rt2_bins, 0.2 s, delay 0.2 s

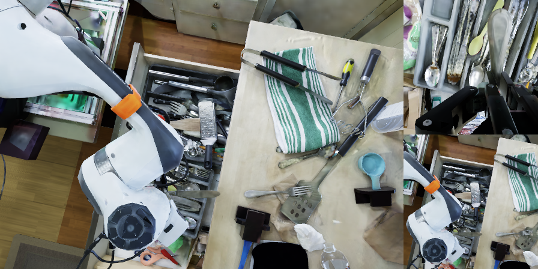R 421 -418 58, -4 -1 -100, -14 99 0, 13. Camera 517 -305 750, -2 11 -99, 98 18 0

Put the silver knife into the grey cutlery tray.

0 117 117 110 129 128 118 255
